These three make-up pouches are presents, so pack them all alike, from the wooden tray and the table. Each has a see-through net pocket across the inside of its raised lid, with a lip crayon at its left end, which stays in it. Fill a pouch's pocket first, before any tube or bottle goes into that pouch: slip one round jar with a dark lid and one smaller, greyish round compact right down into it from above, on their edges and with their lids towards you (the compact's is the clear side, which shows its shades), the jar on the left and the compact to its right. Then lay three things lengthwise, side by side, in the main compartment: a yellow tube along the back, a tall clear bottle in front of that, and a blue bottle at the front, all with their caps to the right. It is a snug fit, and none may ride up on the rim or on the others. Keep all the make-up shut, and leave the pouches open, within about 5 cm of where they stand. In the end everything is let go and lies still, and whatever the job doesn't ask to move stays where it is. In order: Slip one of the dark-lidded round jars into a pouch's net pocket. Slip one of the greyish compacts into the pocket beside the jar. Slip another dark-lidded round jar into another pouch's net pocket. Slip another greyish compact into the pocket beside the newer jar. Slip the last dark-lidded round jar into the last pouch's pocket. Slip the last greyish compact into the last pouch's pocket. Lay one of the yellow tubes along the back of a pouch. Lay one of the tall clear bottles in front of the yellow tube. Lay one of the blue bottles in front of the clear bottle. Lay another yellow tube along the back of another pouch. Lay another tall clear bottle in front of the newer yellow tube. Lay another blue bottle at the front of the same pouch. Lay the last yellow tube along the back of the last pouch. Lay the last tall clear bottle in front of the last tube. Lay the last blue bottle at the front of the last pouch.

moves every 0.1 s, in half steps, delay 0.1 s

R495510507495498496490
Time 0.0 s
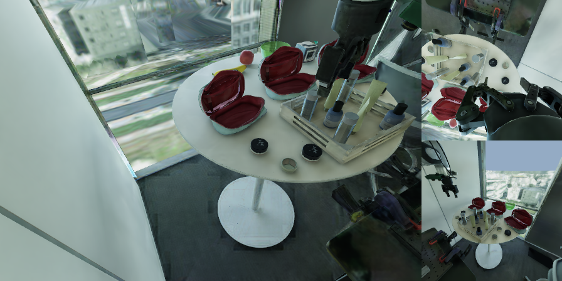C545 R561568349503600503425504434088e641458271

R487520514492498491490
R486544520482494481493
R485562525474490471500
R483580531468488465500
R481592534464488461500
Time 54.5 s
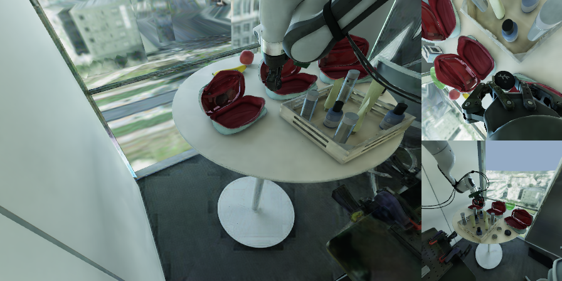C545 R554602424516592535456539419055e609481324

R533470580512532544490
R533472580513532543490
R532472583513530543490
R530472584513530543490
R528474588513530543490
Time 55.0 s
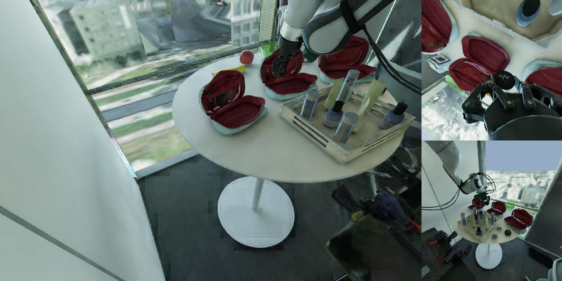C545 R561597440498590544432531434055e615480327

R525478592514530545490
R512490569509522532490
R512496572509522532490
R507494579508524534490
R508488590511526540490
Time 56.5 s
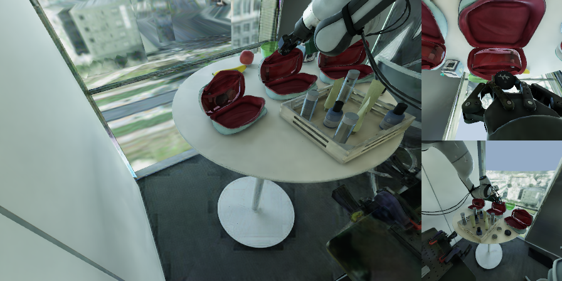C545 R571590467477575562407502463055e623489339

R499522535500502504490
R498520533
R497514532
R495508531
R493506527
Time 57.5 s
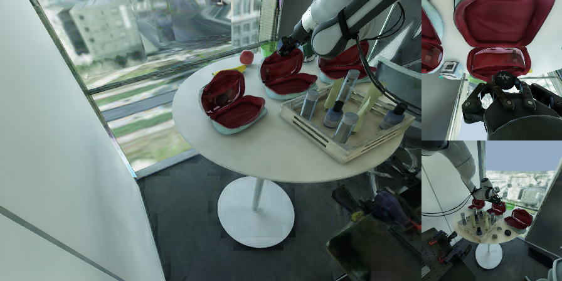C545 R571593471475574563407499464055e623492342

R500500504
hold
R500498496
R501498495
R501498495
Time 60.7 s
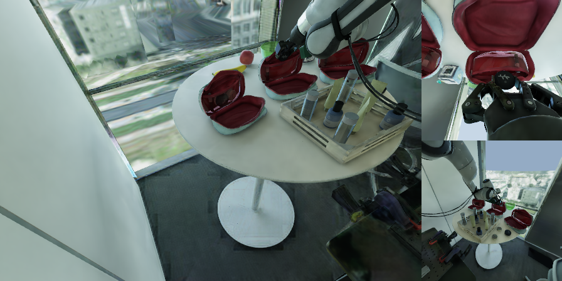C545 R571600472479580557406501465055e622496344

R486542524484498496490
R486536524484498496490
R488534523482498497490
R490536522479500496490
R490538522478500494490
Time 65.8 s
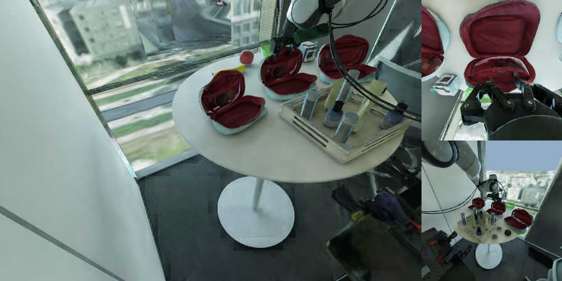C545 R569597471489594533407502464063e623499346

R533420465482510506500
R554454453474516508500
R567486445468520512500
R557506451472518512500
R557520451470520513500
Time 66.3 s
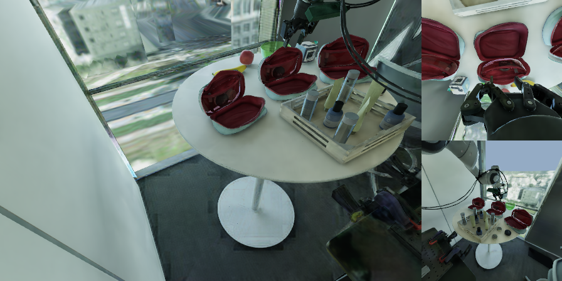C545 R580587466491597523404498472063e627492343

R555526447469520514500
R547522450469520514500
R553520448469522514500
R558520448467524515500
R549516453470522513500
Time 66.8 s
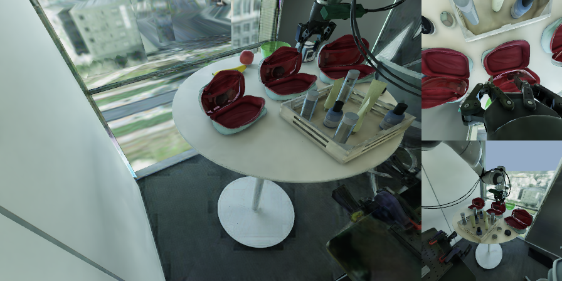C545 R594592458490599506402491485063e632491343

R553518451469524514506
R553518451467526515506
R546516455471524514500
R551518457471524514500
R554522457469526514500
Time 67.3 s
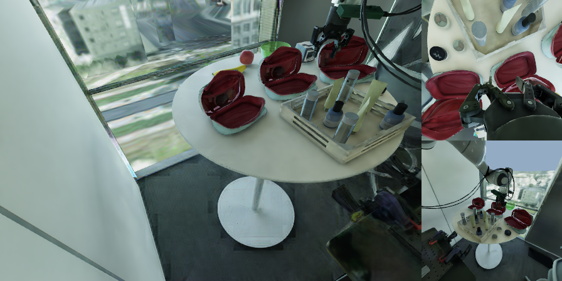C545 R607596449486599490401486500069e638491343

R547520461470524513500
R550522462469526514500
R552526465469526514500
R544526472471524514500
R546528476471526514500
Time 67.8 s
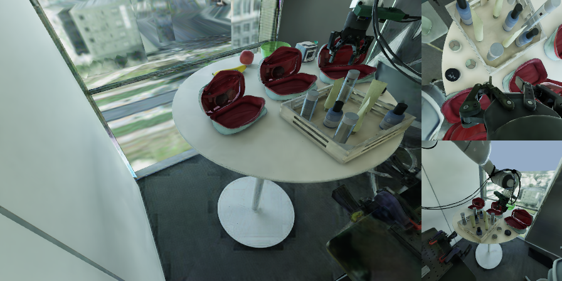C545 R621600439481595474403485517069e644492344

R549528476470526515500
R541524483471524514500
R547524485471526514500
R549526485470528515500
R542524489473526513500
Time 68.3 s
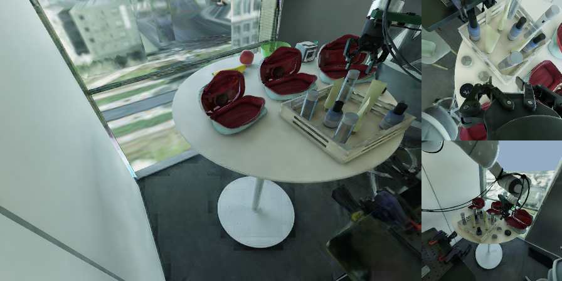C545 R634604430473588461407486533069e650496346

R547526489471526514500
R550528487470526515500
R543526491474524515500
R547530493472526516500
R552532493471528514500
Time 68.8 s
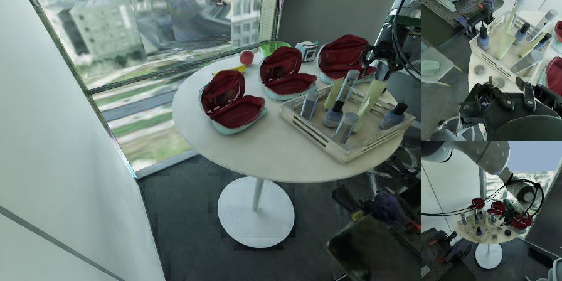C545 R646608423464579450412490547069e657503349

R545530497473526513500
R549532492473526513500
R545530490473526513500
R541526490473524513500
R527524491478524513500
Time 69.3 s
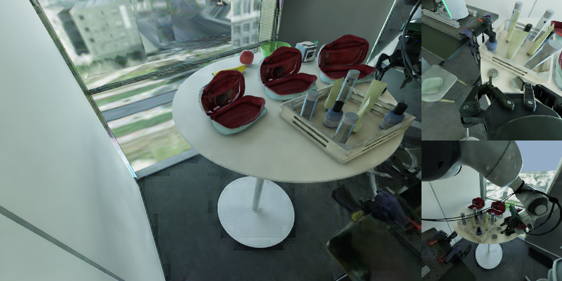C545 R659613416454568442420497560069e664512352

R517520493482520513500
R506518494485518511500
R499512498487516510500
R492506507491512508500
R492506509493510508500
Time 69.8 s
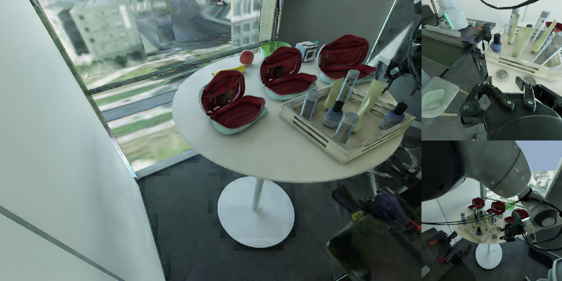C545 R663616411448560440425501567069e669518352

R493510511497508506500
R493514508498508508500
R495516507498508508500
R494516506498508508500
R492514507498508508500
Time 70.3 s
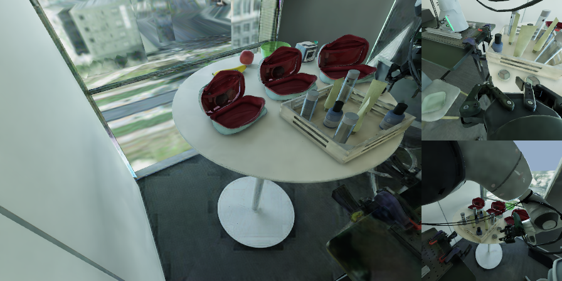C545 R664617410447559439426503567069e669519352

R490510510499506510500
R486506512501506509500
R486504515501506509500
R486502515501506509500
R486502515501506509500
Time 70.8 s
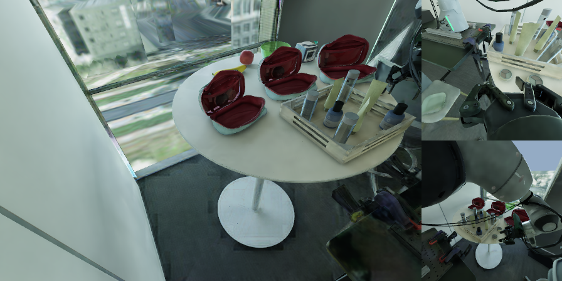C545 R664618409446559440427503568069e670520352

R489504513501504506500
R494504510
R498502508
R499500505
hold
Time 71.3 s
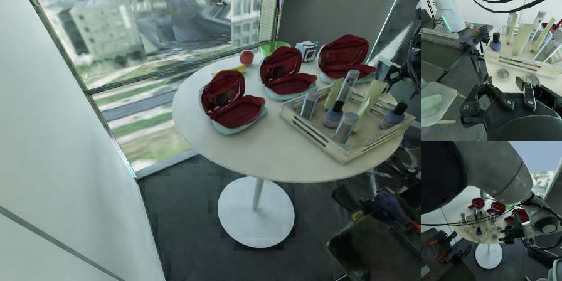C545 R663619411443557441428500569069e670522353

hold
hold
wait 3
R494502494
R487506489
R477512481
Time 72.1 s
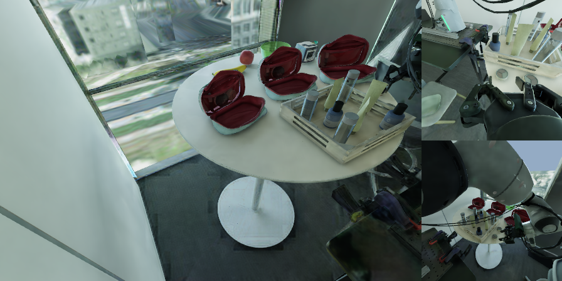C545 R663619411443557441428500569069e670523353

R470520471
R467526466
R468524465
R472516468
R480506474
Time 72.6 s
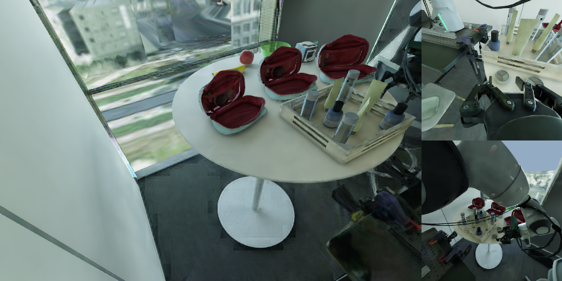C545 R658624408443556440428501569069e670522353

R485502479
R486502480
R486506480
R486506480
R487508482
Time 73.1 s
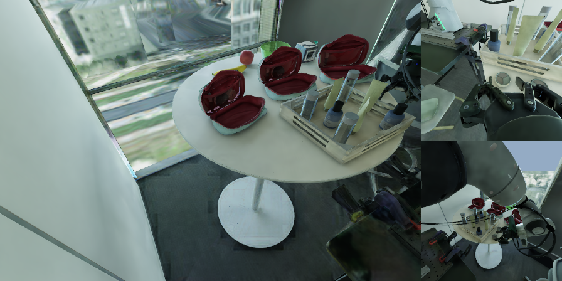C545 R656625406443556440428501570069e669520352

R490508483
R492506486
R496502489
R497498490
R497498490
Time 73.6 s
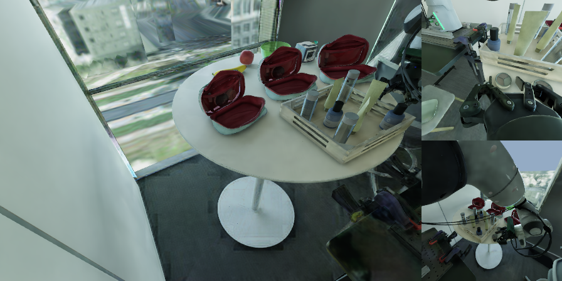C545 R655627405443555440429502570069e669519352

R498498492
R497498490
R496496489
R495498484
R497502483498498501460
R498506485497500502460
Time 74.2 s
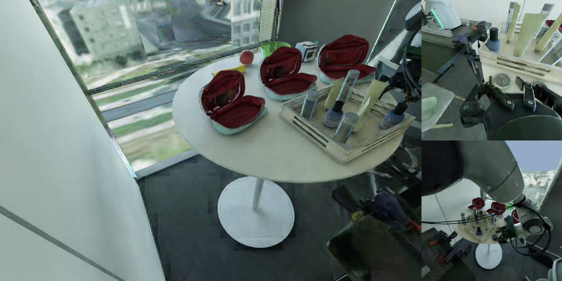C545 R655625405443558441428500569065e668516352

R499508491497500502460
R501506497498500501460
R502504503500500500460
R502504503499500498460
R502504503499500498460
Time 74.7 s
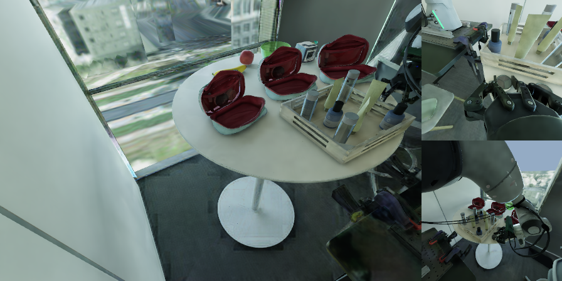C545 R655626403443557441428500570045e668514351

R502504503
R502504503
R502504503
R502504503
R502504503
R502504503
R504492500
R506480499
R504454502503498498490
R502430508506496499490
R488404516517490497490
R476388519525484495490
R461382525534478494490
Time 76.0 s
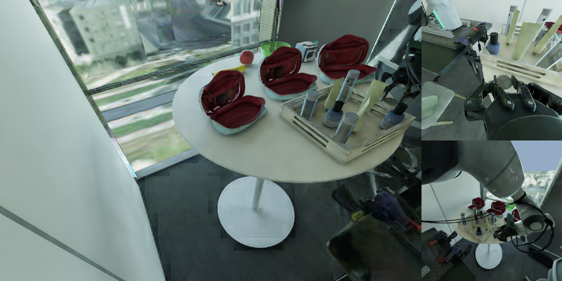C545 R655618408445561443427497568045e665509350

R454386529539474491490
R449392527543470491490
R450398522545470490490
R449410520545468490490
R448418518544468488490
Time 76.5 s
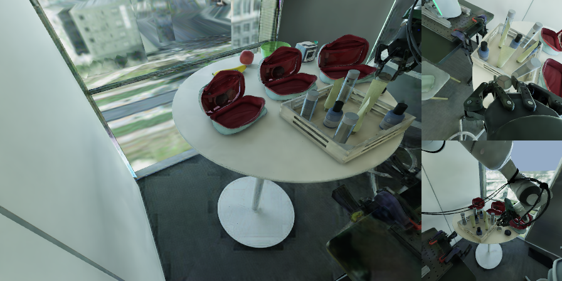C545 R645599419456577455417484554045e657493343

R443440521544470488490
R436460525544470488490
R452478514532476491490
R451490515532476491490
R450496525533476490490
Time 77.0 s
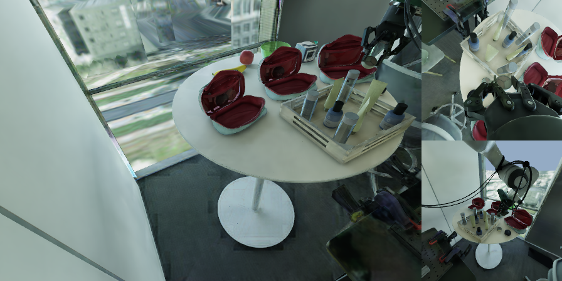C545 R632592427465589470410477537045e650483336

R459496521530478492490
R450492525530478492490
R444490530533476490490
R454490524529478490490
R447488528531476489490
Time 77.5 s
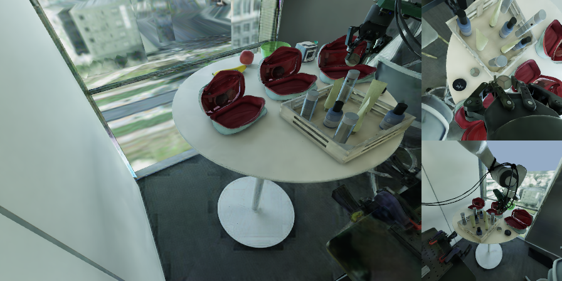C545 R622593435471595485406475522045e645481334

R443488533533476490490
R454488529530478492490
R448490530532478491490
R444490535533476490490
R453490527529478490490
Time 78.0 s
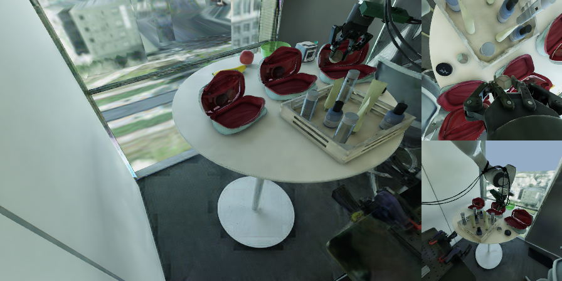C545 R611592444476597501403476507045e641480334

R445490532531476489490
R440490537533476490490
R450490534530478492490
R443494538530478492490
R441498546533476490490
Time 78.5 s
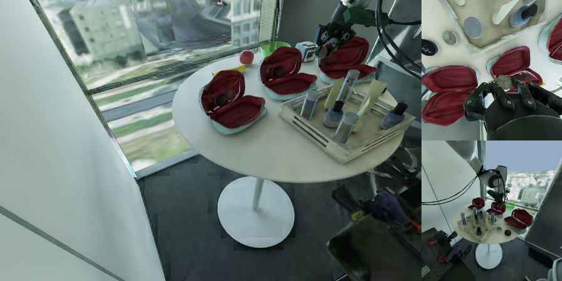C545 R600591451480596517402481492045e637480334

R451500542530478492490
R445504548532476491490
R442504555533476490490
R452502549530478492490
R444500555530478492490
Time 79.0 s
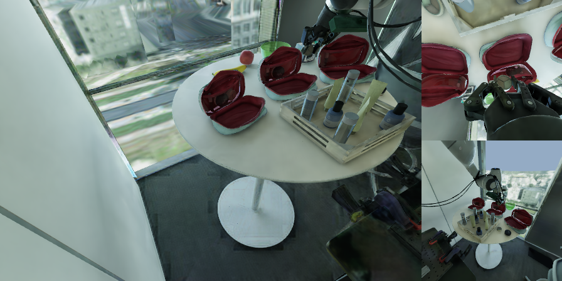C545 R589591460481592534403488478045e633483336

R445498560530478492490
R451496559527480491490
R454500557524482493490
R461502553519486493490
R466504550518488494490
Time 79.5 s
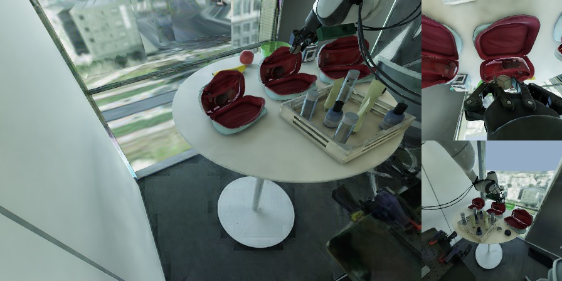C545 R581592467480587546405495468045e629487339

R471504545513490495490
R475502537511490496490
R480504530509492495490
R484508523507492496490
R486512520505494497490
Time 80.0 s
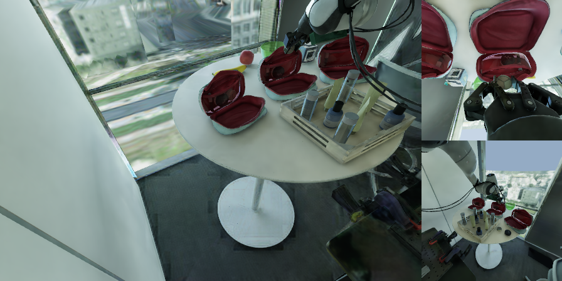C545 R577593471480585549406498465045e626491342

R484514516505494497490
R486512515505494497490
R487506514505496497490
R490502515503496498490
R492498514
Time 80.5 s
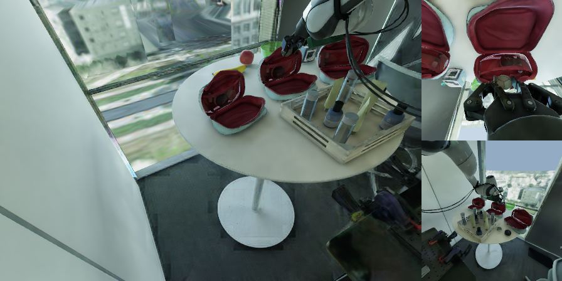C545 R576596471480584550407499464045e625493343

R494496513
R494496513
R495496512
R494498510
R497500506
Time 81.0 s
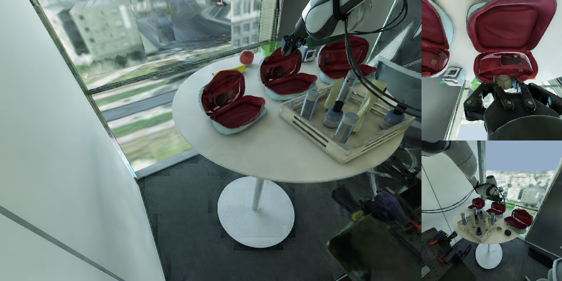C545 R575595473480584551407500463045e625493343

R498502504
hold
hold
hold
hold
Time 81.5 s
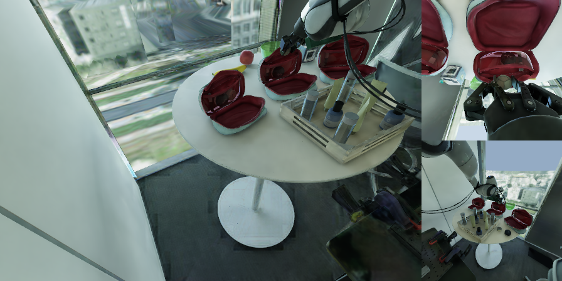C545 R575595473479584551407500462045e625494344

hold
hold
hold
hold
hold
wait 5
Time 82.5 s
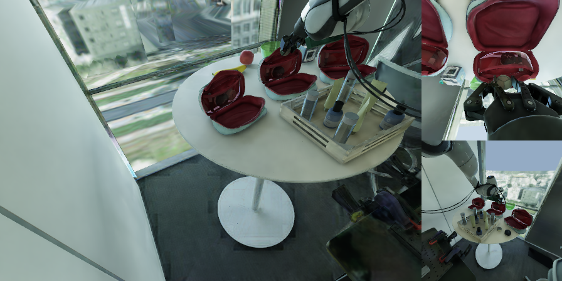C545 R575596473479584550407500462045e625494344

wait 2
R499500503
R497502506
R491508517
R486516524
R486530524
R486542524
R489550518497500499490
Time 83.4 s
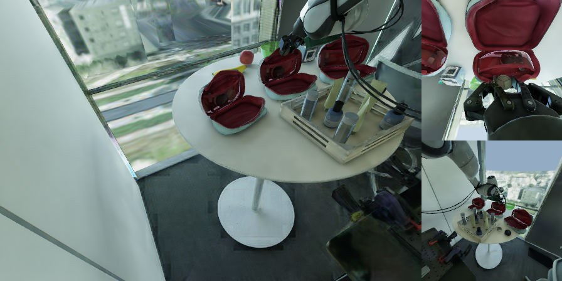C545 R574597475480584550407500462045e625496345

R492552514496500498490
R494542513494500497490
R495532512493500495490
R500524512490500494490
R504520514489498493490
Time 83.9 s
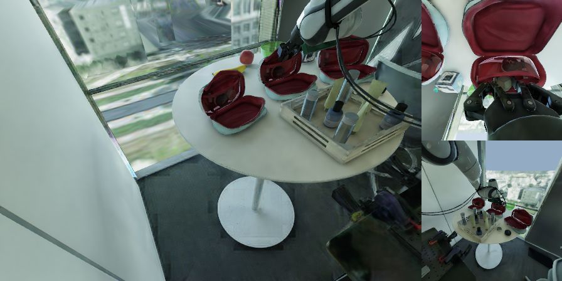C545 R575604475481587545407499463045e624501347

R510520513486498492490
R512520514483498491490
R512520514487498494490
R512520514487498494490
R515520510487498494490
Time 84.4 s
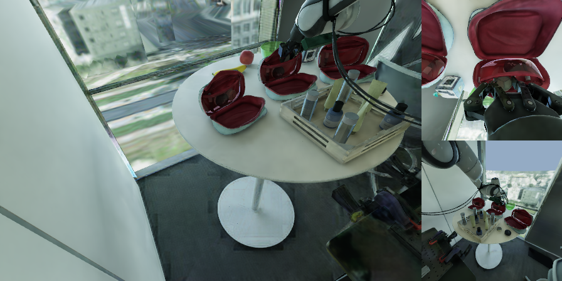C545 R577606475485592536407499464045e624503349

R512520509490496494490
R511514507491496496490
R511512503493496495490
R508510502494494497490
R505510504496494498490
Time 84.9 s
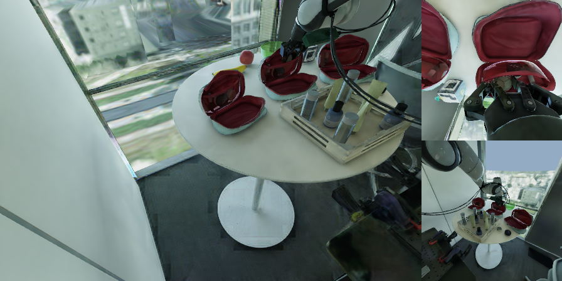C545 R580606475488595529407499464045e624505350

R501510506
R499512505
R499512505
R499512505
R499510505
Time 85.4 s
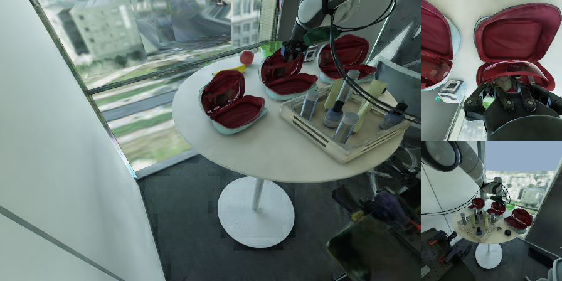C545 R580606475489595528407500463045e624505350

R498508504
R498506504
hold
hold
hold
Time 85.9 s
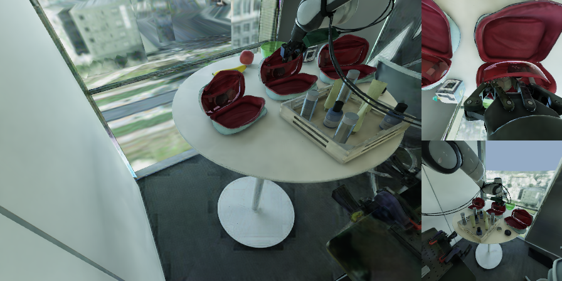C545 R580608475489595528408500462045e624506351

hold
hold
hold
hold
hold
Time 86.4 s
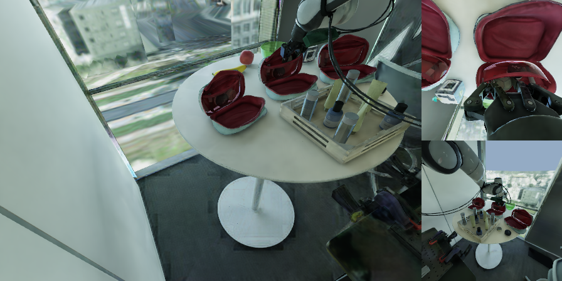C545 R580608476488595528408500462045e624507351

hold
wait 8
R501498497500500500514
R501496497500500500508
R501496497500500500508
R502496499
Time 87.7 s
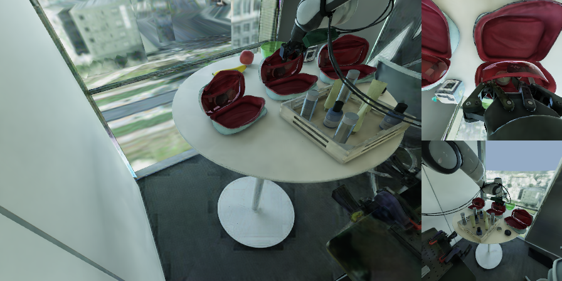C545 R579608475488595528408500462055e624506350

R501490495
R500482488
R497464483
R494450478
R496428472
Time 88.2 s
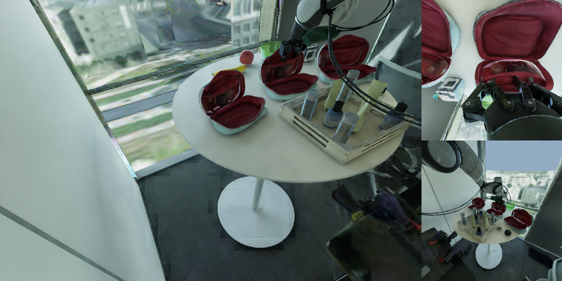C545 R579604476488595529408500461053e624504349

R500410468
R510406466494506501500
R520408463492510502500
R541436460486520508500
R562466459481530511500
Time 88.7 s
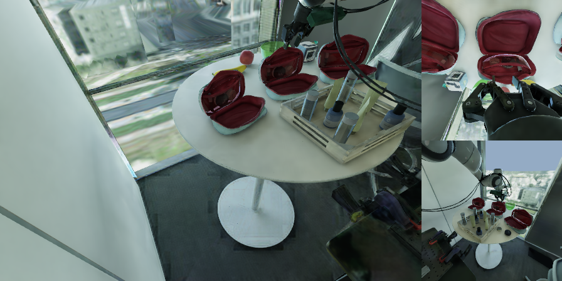C545 R579587473487595528407498464053e625497345

R582498457477538516500
R589520458475544517500
R590530455473546518500
R586530453472546519500
R581528453472546519500
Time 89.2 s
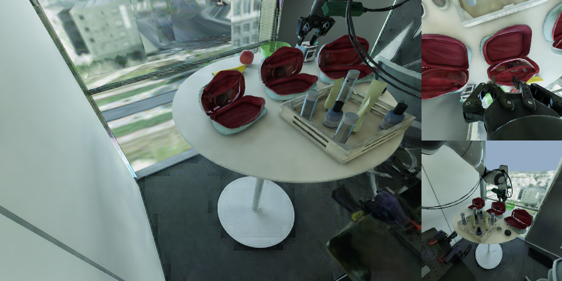C545 R594589467482597517402484488053e632492344

R579524452472548519500
R579522452472548519525
R579522452472548519525
R579522452472546519521
R580522454472546519512
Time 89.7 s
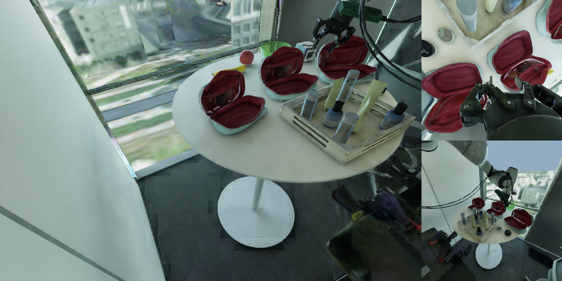C545 R609594461473596506406472519076e639491344

R580522454471548517500
R580524454471548517500
R578524455471548517500
R576524456472548519500
R577524458472548519500
